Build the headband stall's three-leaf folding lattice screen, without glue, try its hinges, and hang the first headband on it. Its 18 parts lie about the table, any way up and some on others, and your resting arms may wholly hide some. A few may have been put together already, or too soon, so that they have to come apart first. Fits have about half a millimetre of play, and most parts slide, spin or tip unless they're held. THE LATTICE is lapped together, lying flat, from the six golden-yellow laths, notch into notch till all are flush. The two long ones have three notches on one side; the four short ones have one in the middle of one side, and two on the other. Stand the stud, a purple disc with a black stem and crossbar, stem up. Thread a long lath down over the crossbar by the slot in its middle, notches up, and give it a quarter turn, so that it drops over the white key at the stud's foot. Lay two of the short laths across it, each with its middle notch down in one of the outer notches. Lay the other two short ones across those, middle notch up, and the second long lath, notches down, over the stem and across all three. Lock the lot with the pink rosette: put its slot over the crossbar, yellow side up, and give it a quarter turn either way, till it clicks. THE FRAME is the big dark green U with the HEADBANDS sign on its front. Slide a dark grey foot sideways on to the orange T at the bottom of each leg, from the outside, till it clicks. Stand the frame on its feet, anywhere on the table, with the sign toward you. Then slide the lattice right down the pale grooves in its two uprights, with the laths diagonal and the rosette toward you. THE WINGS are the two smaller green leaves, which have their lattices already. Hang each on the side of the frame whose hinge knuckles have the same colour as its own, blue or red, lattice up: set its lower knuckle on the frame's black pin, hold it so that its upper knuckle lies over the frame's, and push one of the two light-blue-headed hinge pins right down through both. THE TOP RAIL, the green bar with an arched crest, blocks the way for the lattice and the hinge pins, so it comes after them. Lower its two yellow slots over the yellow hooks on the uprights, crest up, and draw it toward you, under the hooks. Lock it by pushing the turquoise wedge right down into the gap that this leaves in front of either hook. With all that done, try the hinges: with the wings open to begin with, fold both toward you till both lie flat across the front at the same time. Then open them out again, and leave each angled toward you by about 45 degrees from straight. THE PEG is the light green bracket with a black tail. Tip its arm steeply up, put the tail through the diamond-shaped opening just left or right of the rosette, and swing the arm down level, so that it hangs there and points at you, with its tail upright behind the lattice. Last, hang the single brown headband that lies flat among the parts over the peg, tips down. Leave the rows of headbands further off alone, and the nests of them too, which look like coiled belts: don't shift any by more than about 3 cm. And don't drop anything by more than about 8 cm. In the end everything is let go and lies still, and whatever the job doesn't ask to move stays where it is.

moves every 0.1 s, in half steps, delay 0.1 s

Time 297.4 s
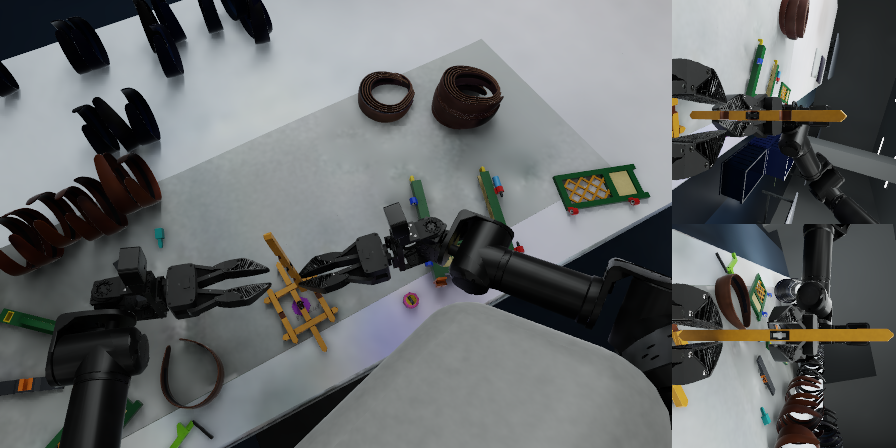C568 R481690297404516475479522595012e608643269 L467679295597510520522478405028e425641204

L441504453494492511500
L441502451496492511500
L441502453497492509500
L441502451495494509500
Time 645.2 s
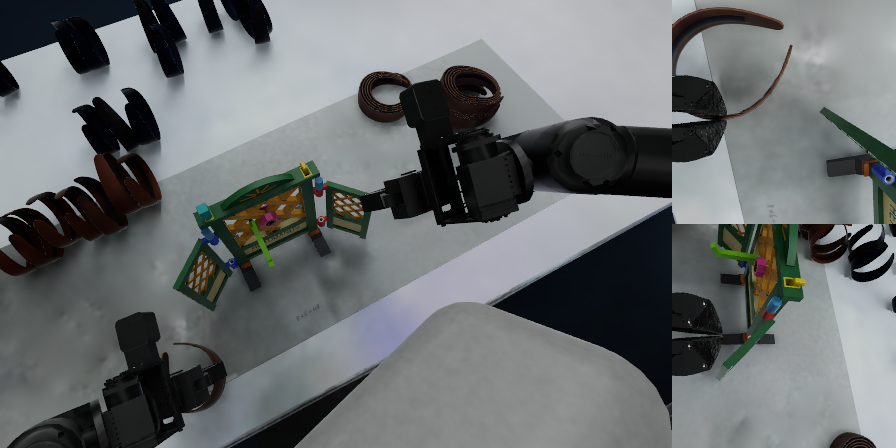C568 R511655323456585530585528544000e624595295 L444702258516594529591474533003e404612170

L501472498506474477498
L502472501506474477498
L506474502509472476498
L506474502509472476498
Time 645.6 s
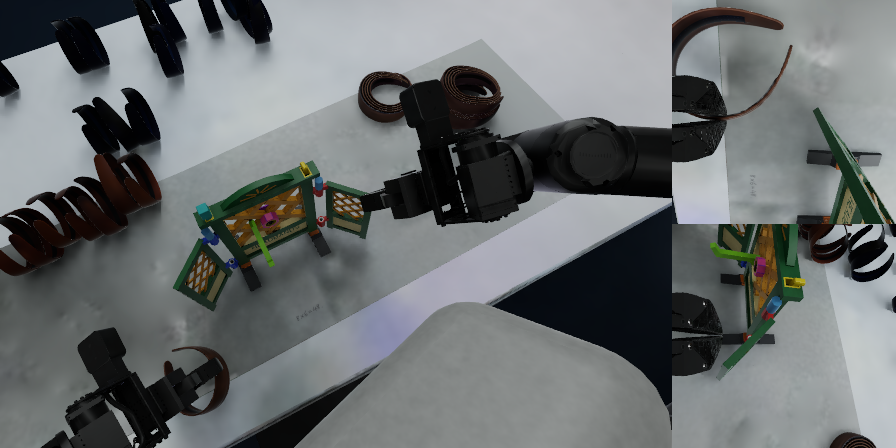C568 R511655323456585530585528544000e624595295 L446695260527588540576455548003e402600165

L508476501506474477498
L509478503504476476498
L516480504505476474498
L515480505507474475498
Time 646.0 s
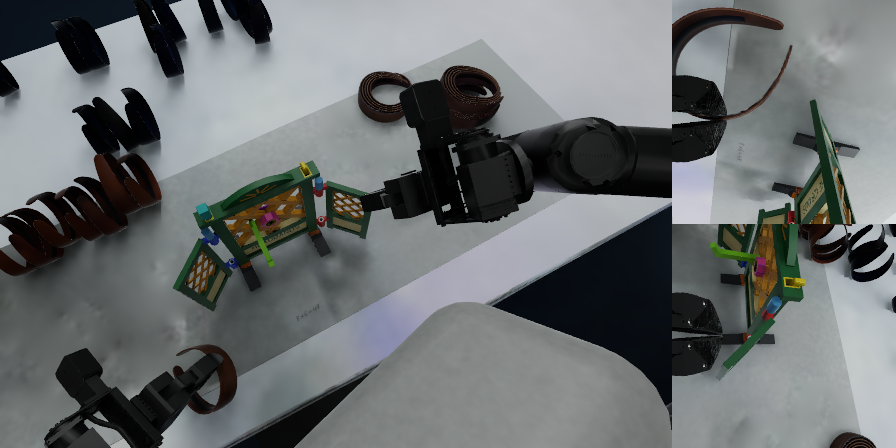C568 R511655323456585530585528544000e624595295 L448689262534579551555439558003e400588164

L515480505507474475498
L517480506507474475498
L516482510507472475498
L517482511505474474498
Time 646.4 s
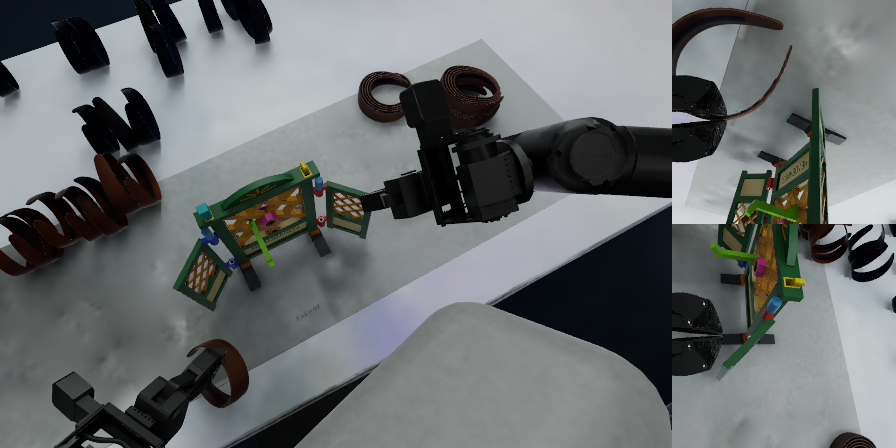C568 R511655323456585530585528544000e624595295 L451684265536568564530427562003e400584164

L517482512508474473498
L515482516510472474498
L518486515508474473498
L519486518508474473498
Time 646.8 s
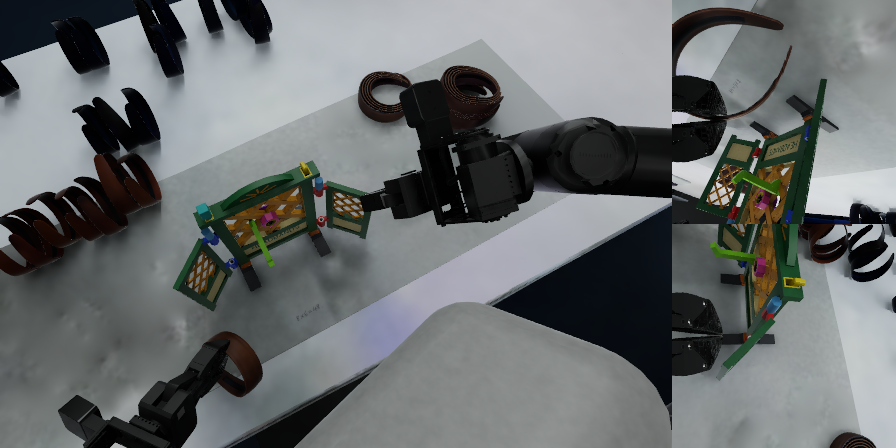C568 R511655323456585530585528544000e624595295 L453680269534557575503420560003e400585163

L514486520508472473498
L516488521508474473498
L514490524508474473498
L512490526508472473498
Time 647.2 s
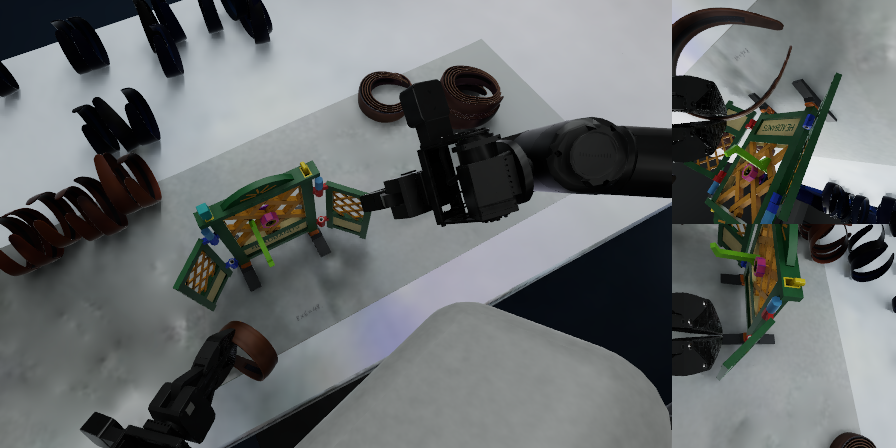C568 R511655323456585530585528544000e624595295 L456677273528546584476419553003e401592162

L512490526508474471498
L512490526508474471498
L507494528510472474498e536572473
L509494529510472474498e547582466
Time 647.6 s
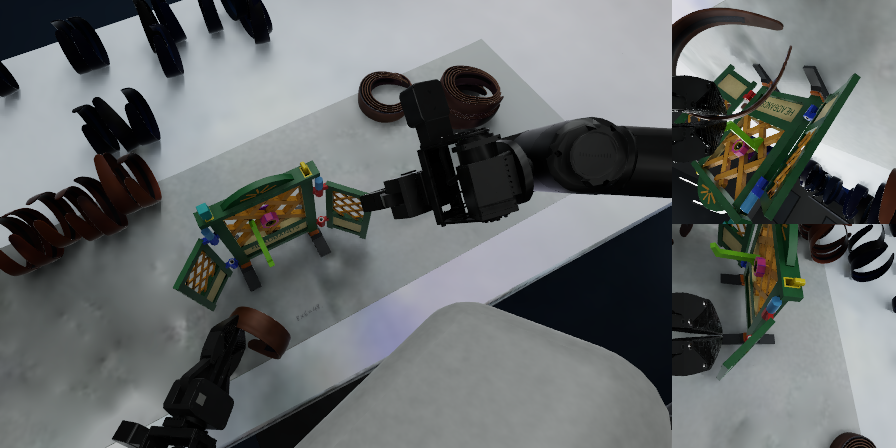C568 R511655323456585530585528544000e624595295 L458675279519536591450423541003e405604159

L502494530508470473498
L499494532508472473498
L501494532510472472498
L501496532510472474498e590588469
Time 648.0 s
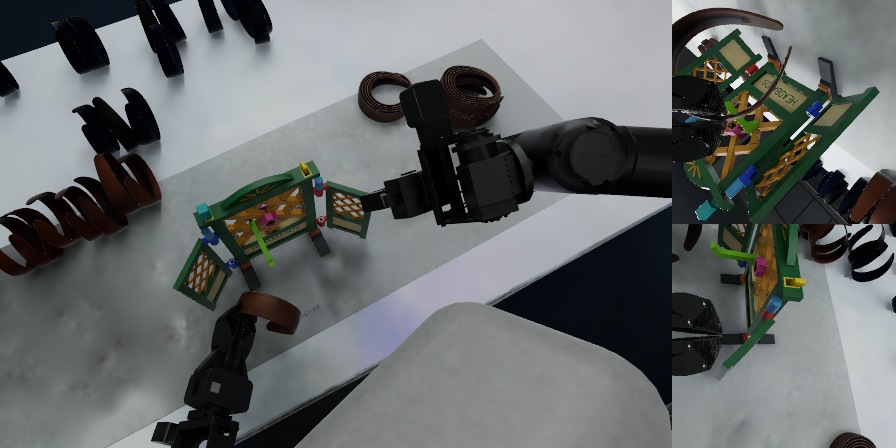C568 R511655323456585530585528544000e624595295 L459674285506527596430433524003e415619155

L504498531508472473498e608590467
L495498530508468471498
L497496531510470474498
L492502544506472483498e607572511
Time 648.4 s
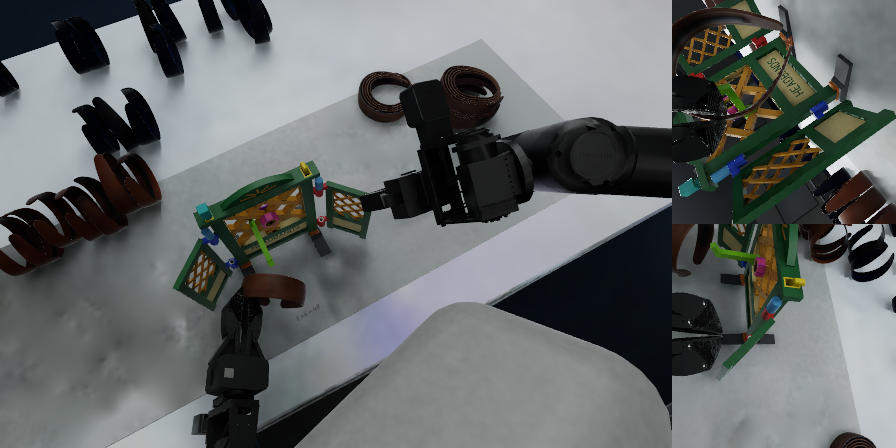C568 R511655323456585530585528544000e624595295 L459673291491521597415447504003e433635151

L485504554502474494498e616574525
L483500536501482496498
L486500531501484498498
L481504534500482500498e567534531
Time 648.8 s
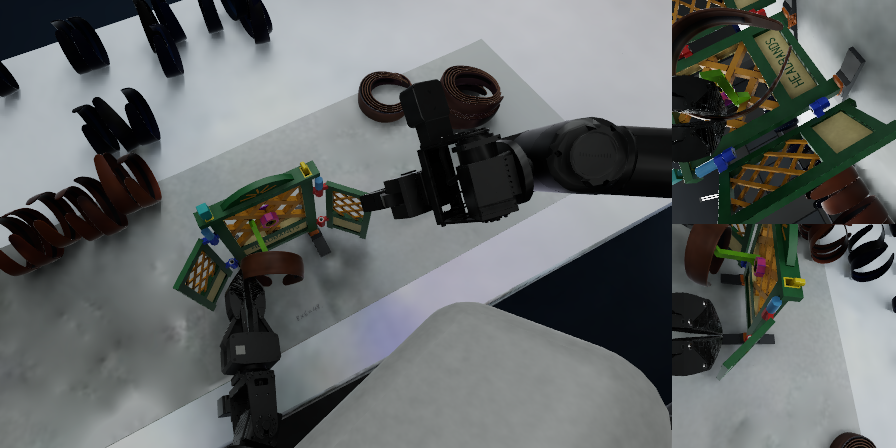C568 R511655323456585530585528544000e624595295 L457674299477521595413451490003e451647155

L491500537503484499498e573534533
L491504524501488498498
L493510514500490500498
L496514511500490500498
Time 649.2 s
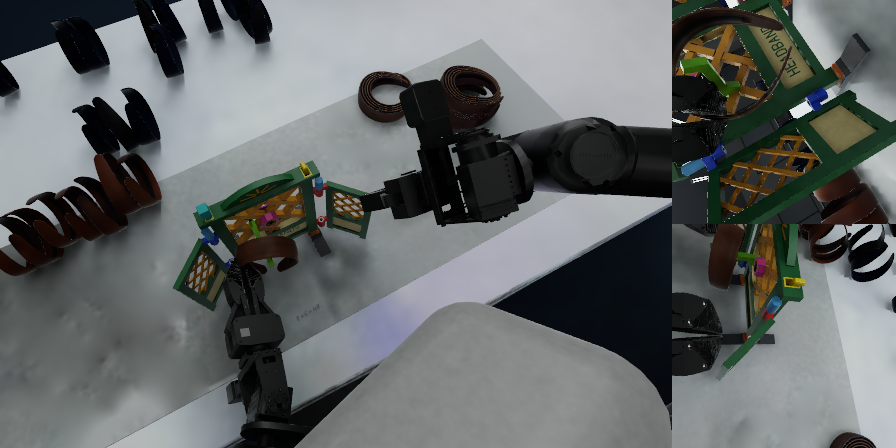C568 R511655323456585530585528544000e624595295 L454674304468520592415451481003e461652160

L501516509500492500498
L501512509500492500498
L500510506500494500498
L500510506500494500498
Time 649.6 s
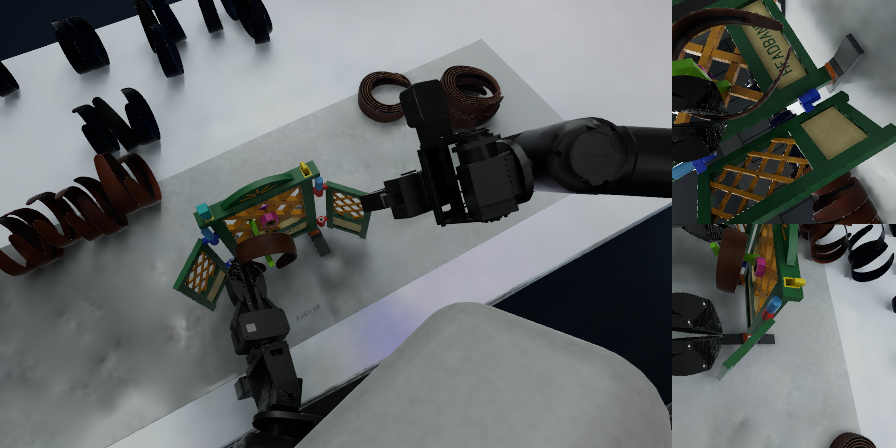C568 R511655323456585530585528544000e624595295 L454677305462520590416451476003e465653163

L498510506500494500498
L502508507500494500498
L500506506
L501502504
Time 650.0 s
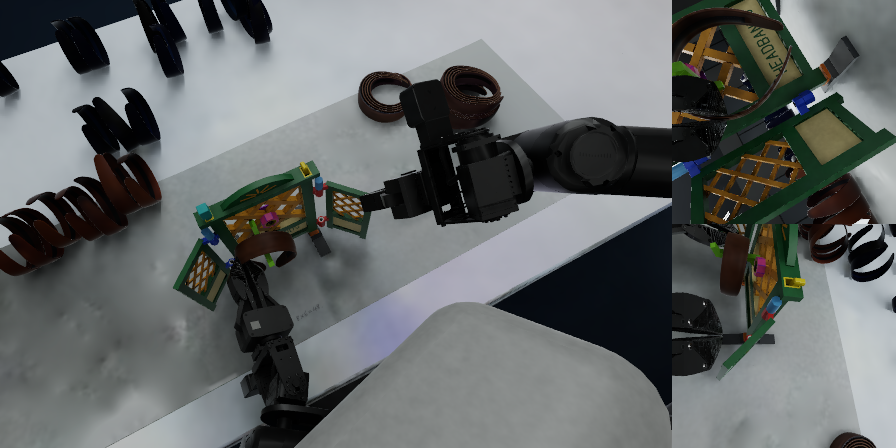C568 R511655323456585530585528544000e624595295 L454679306458521588418451472003e467654165

hold
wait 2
L499504502
L499508502
L498512499
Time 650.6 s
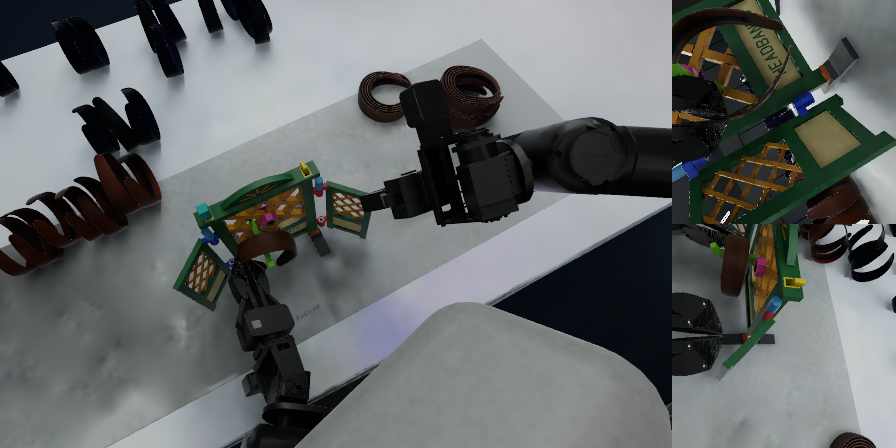C568 R511655323456585530585528544000e624595295 L454680306458520588418451472003e467654165

L497510501
L496510501
L496510501
L496506499
